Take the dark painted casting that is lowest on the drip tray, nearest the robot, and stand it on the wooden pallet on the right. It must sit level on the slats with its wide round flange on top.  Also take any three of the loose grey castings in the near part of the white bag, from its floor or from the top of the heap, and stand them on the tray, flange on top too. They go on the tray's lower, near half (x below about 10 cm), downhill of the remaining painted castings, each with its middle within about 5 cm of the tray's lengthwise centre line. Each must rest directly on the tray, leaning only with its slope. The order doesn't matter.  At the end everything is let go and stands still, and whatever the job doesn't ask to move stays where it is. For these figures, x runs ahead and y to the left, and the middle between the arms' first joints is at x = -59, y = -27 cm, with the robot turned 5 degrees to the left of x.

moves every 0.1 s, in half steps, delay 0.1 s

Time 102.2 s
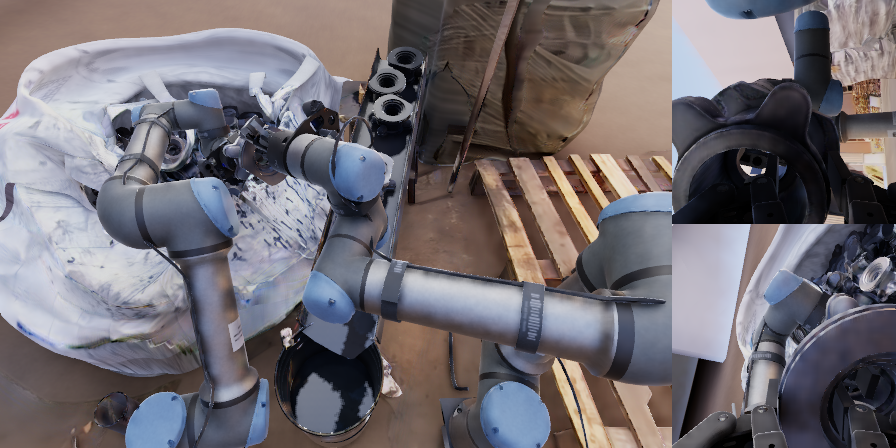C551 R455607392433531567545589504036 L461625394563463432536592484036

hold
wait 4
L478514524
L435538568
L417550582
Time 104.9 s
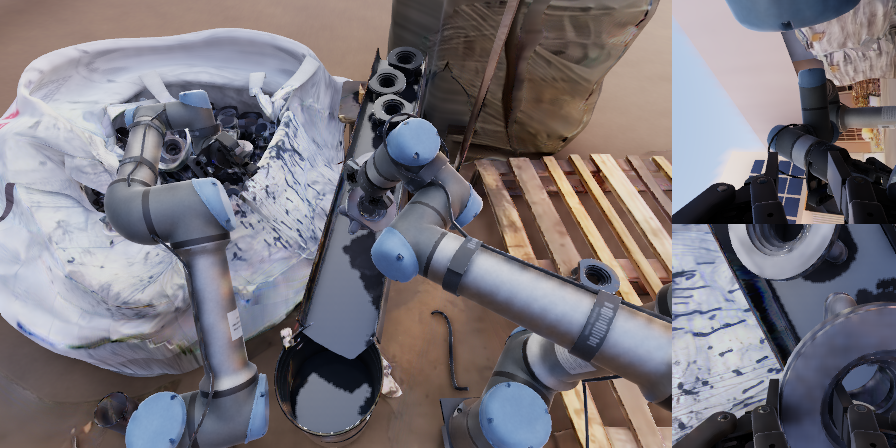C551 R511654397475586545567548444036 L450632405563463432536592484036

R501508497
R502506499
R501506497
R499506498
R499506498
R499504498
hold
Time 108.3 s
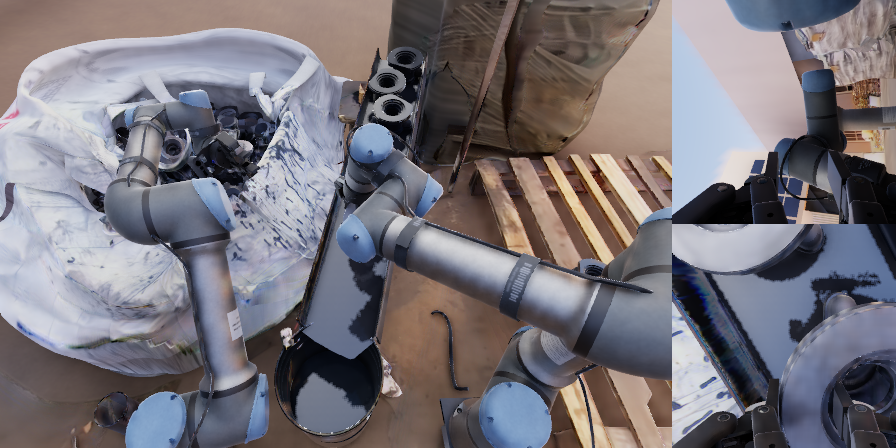C551 R509675402493595530572526435036 L450632405563463432536592484036

R498508507494502494490
R496508508493502492490
R498508507494502494490
R497506505494502494490
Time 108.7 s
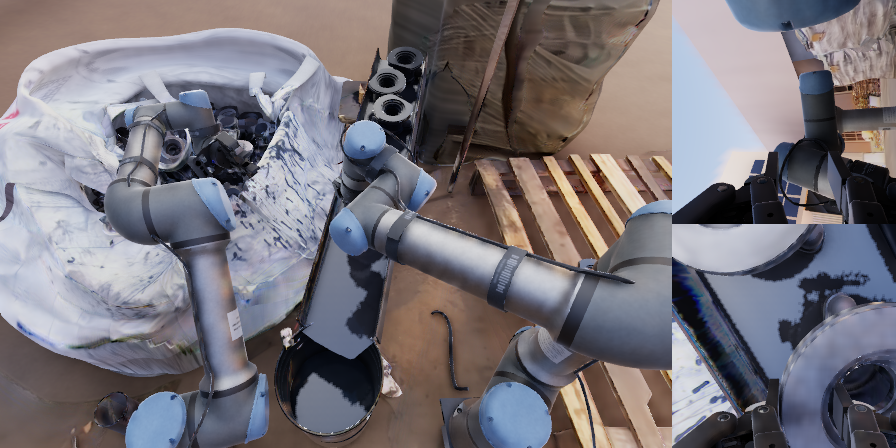C551 R508676403496596527572521434036 L450632405563463432536592484036

R499506504494502494490
R499508504494502494490
R499508504494502495490
R499508504494502495490
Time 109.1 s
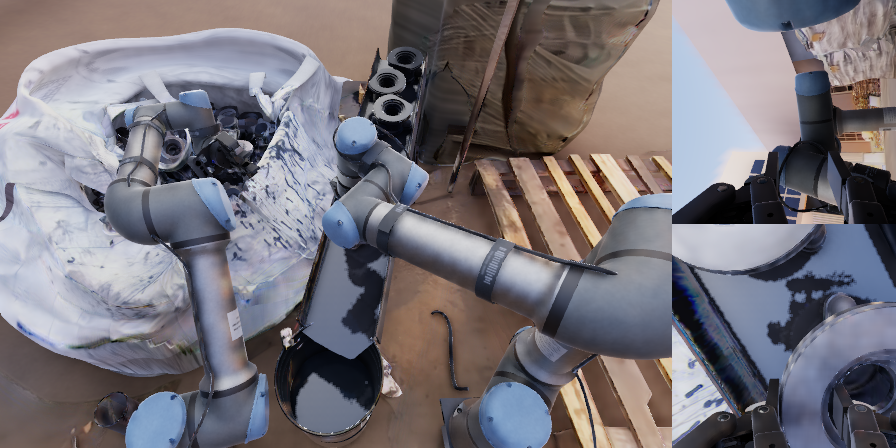C551 R508677404500597523572516432036 L450632405563463432536592484036

R501506504
R501508504496500495490
R501508504
R501508504496500495490
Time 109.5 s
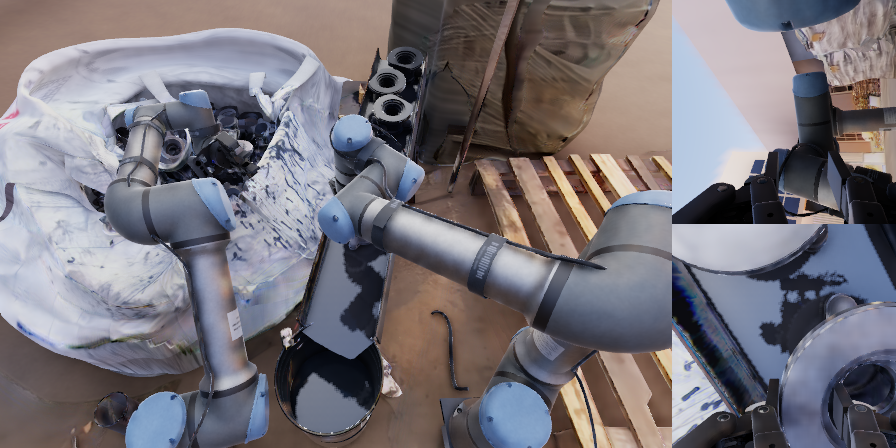C551 R507678405502598521572513432036 L450632405563463432536592484036

R501508502496502495490
R501508504494502495490
R503508503494502495490
R503508501494500495490
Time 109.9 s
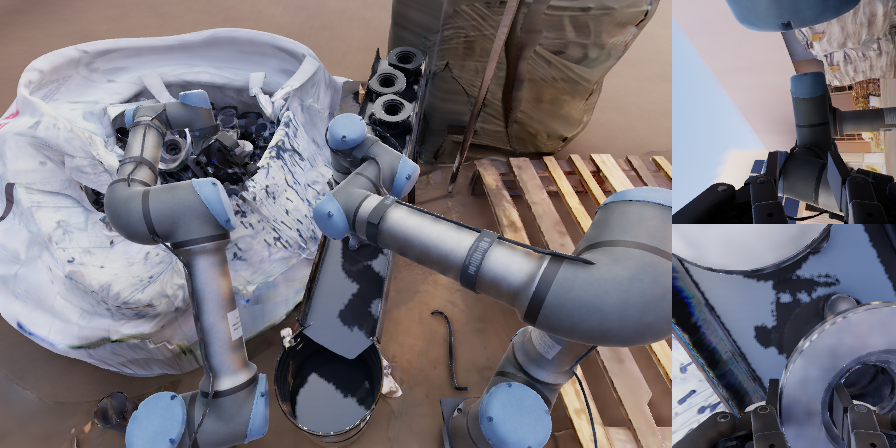C551 R507678405504598519572510431036 L450632405563463432536592484036

R500500500500500500490
R500500500500500500490
hold
hold
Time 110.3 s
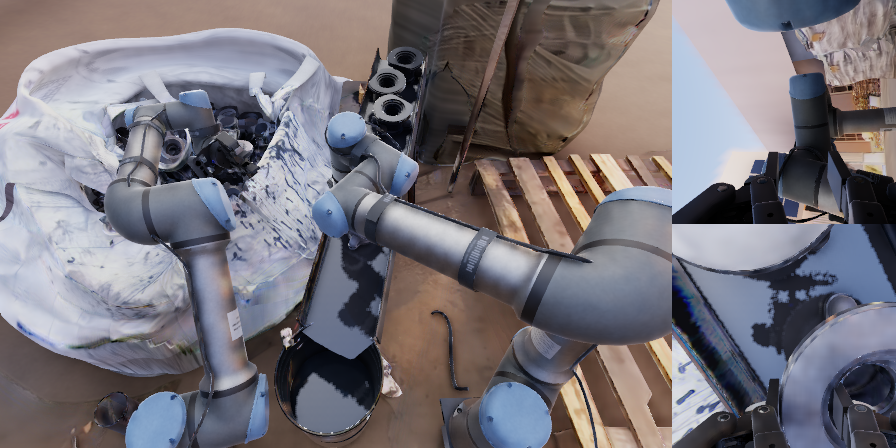C551 R507678405505598518572509431036 L450632405563463432536592484036

hold
R500500500500500500518
R500500500500500500518
R500500500500500500518
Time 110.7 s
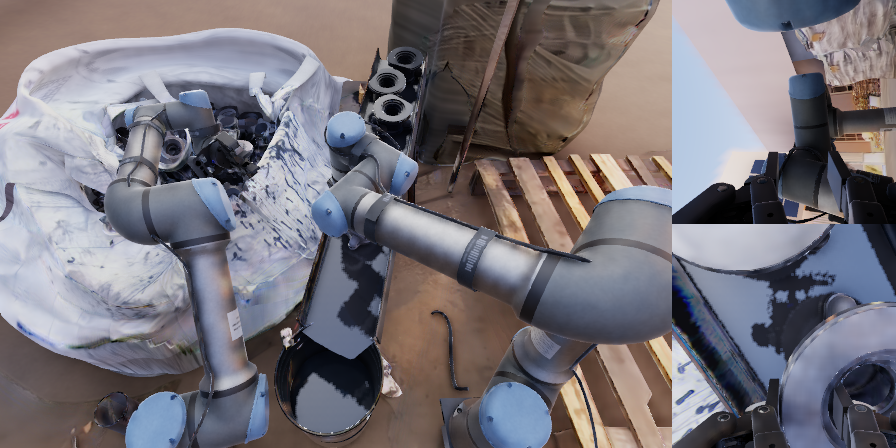C551 R507678406505598518572509431042 L450632405563463432536592484036

R502502499499500498512
hold
hold
hold
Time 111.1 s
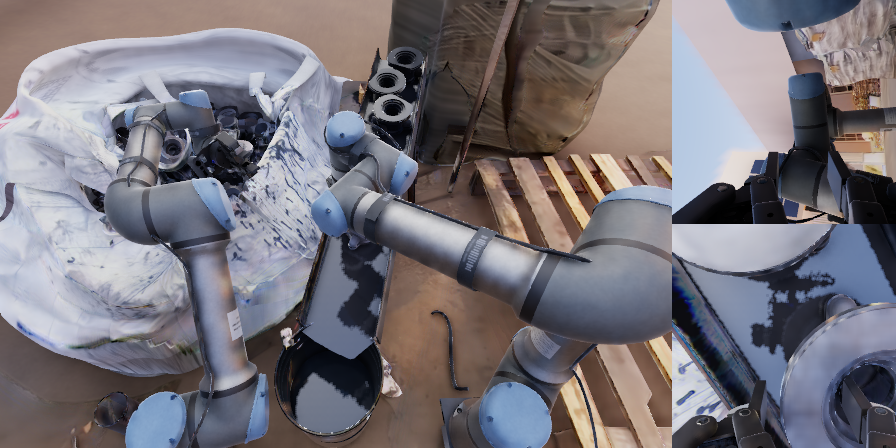C551 R507678406505598518572509431053 L450632405563463432536592484036

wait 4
R499484496
R498468494
R497444490
R496432489
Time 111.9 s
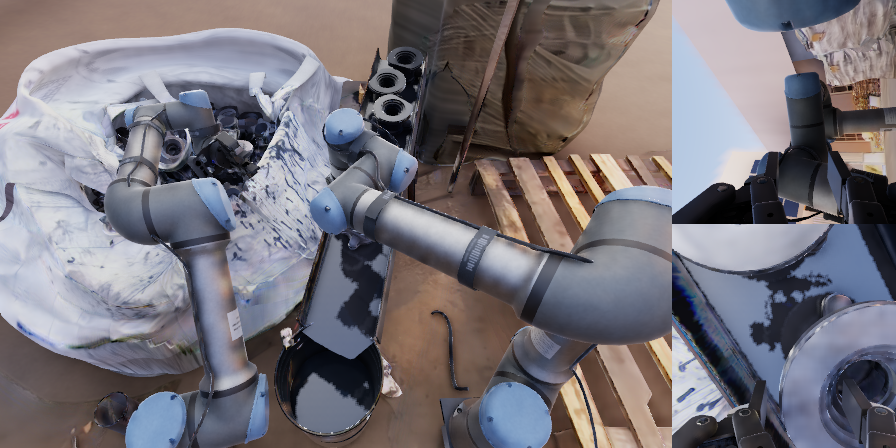C551 R507674405506598518572508431053 L450632405563463432536592484036

R496432489
R497440490
R498464494
R499482498
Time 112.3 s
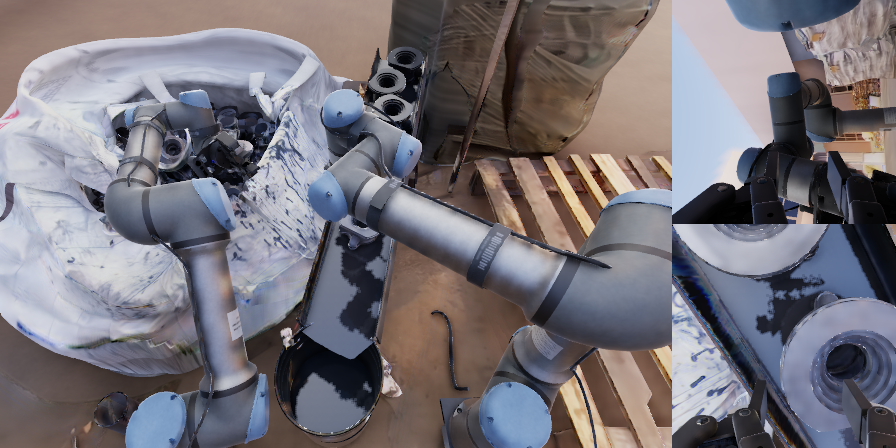C551 R506664403506598518572508431053 L450632405563463432536592484036

R500496500
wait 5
L501498502
L504496511497498503500
L508492525494494508500
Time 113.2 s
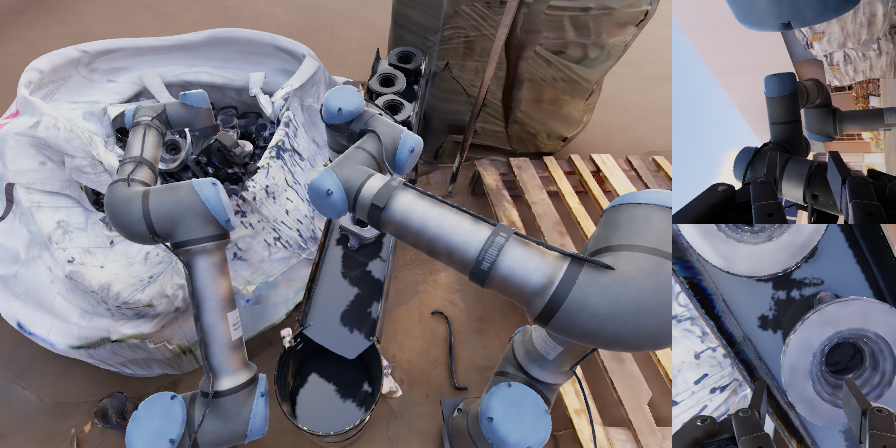C551 R506663403506598518572509431053 L450632405563463432536592484036

L510490539490490514500
L510486551486486517500
L511482563481482521500
L512480574478480524500
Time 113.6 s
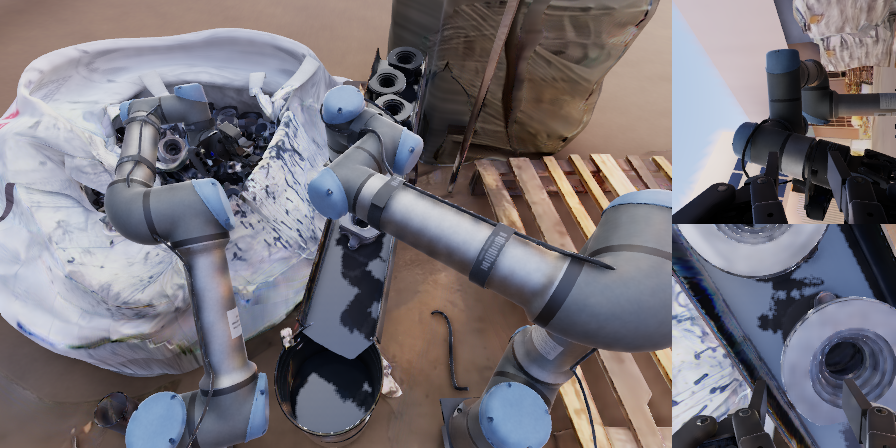C551 R506663403506598518572509431053 L452629412570465438529593480036

L513478582475478527500
L511478589471474528500
L509480596465470530500
L504482599461468529500
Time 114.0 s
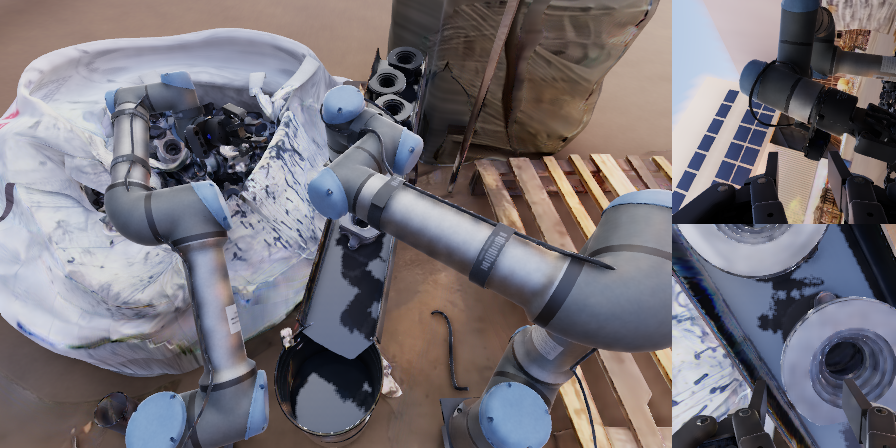C551 R506663403506598518572509431053 L455624429586470458516593466036

L498484601458466528500
L492488601456464526500
L485494599453462525500
L479500594448460522500
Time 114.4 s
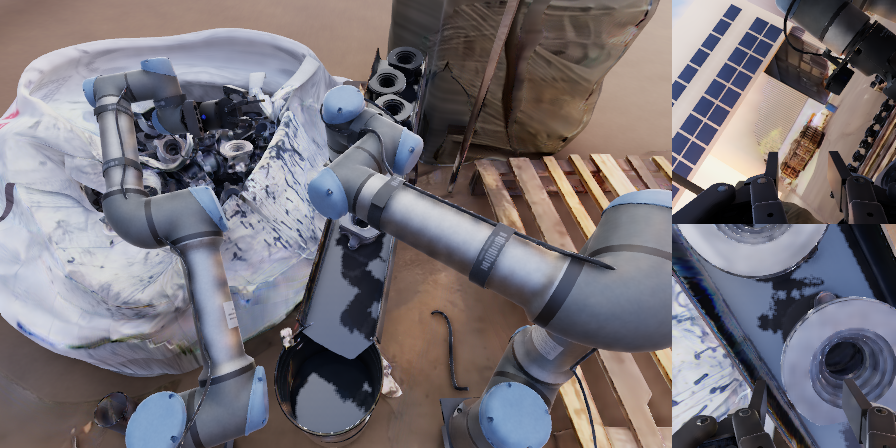C551 R506663403506598518572509431053 L454621445596477483511584447036

L469506587447456519500
L462510579447454517500
L454514567446452515500
L447522558445452511500
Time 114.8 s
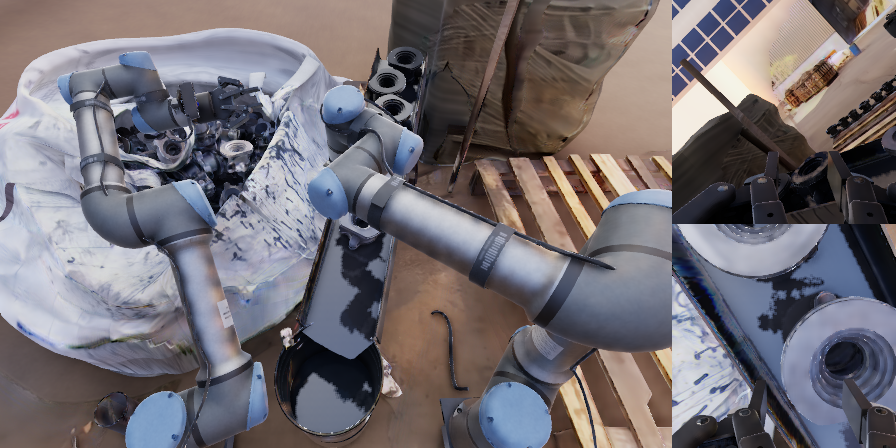C551 R506663403506598518572509431053 L449622460598489516519564426036

L438530544445450507500
L432538532448448501500
L428546518449446499500
L426552504451444496500
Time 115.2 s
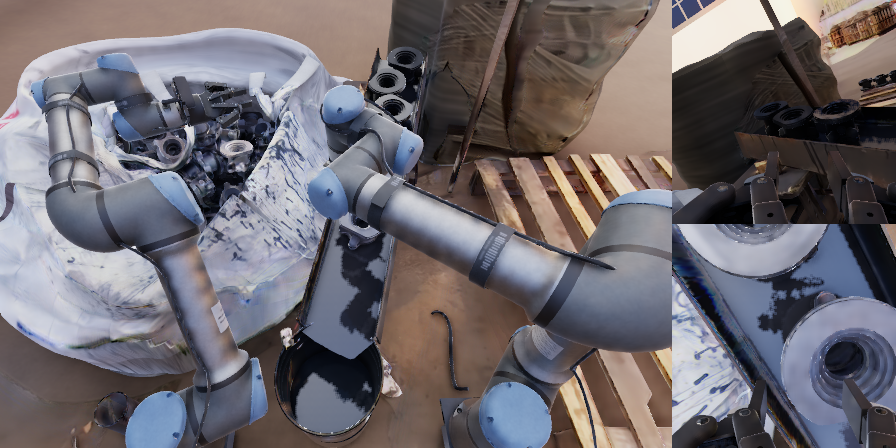C551 R506663403506598518572509431053 L436630469586505551547535419036

L424556492454446493500
L422560478457446490500
L421564468461446489500
L424568459465446488500
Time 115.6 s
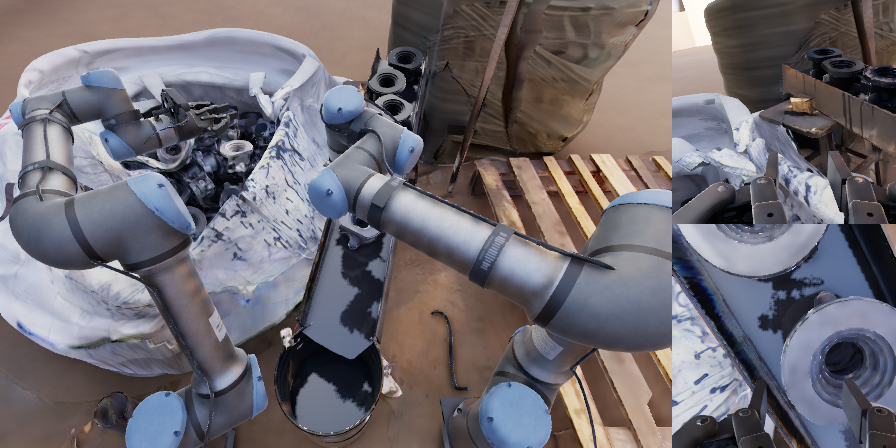C551 R506663403506598518572509431053 L424639467567518572571513431036

L428570451469448487500
L433568446472452486500
L436566442475456487500
L442562443479458488500
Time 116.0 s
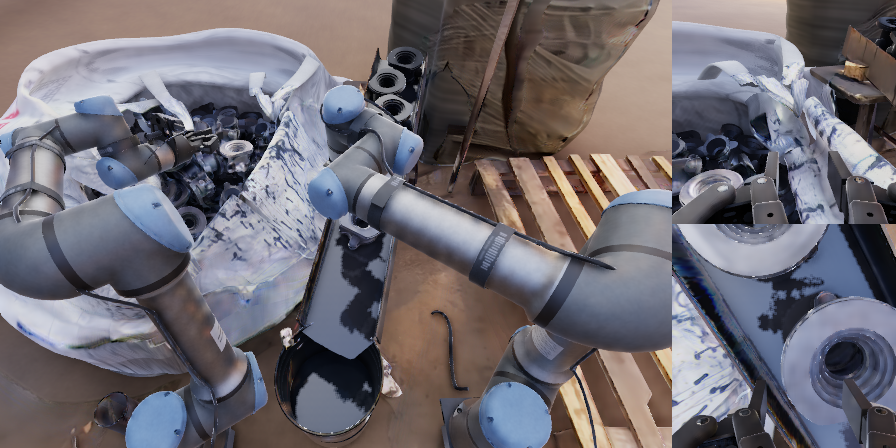C551 R506663403506598518572509431053 L410653456541530586591493459036

L449558443482462489500
L456552447486466490500
L462546453489472491500
L471538461491476492500
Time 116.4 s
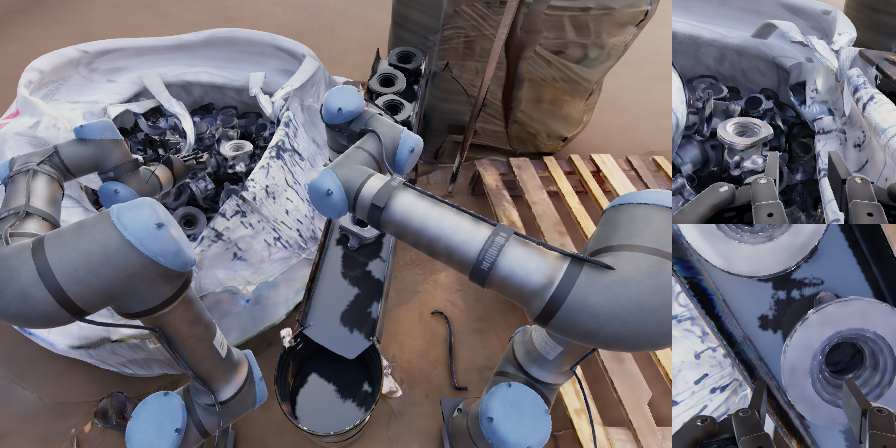C551 R506663403506598518572509431053 L402663446524537590597484481036

L480528471494482495500
L488516481497490497500
L493508492
L497502497
